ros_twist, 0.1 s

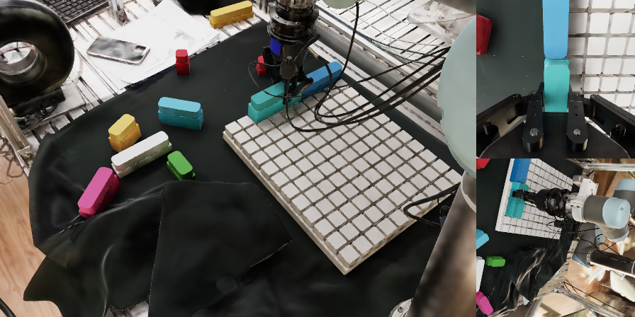R 565 -120 76, 1 0 -100, -100 8 -1, 32. Camera 133 387 716, 45 -40 -80, -65 -76 2

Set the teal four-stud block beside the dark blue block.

twist: {linear: {x: -0.002, y: 0.001, z: -0.017}, angular: {x: 0.00, y: 0.00, z: 0.00}}
gripper: {position: 0.000}
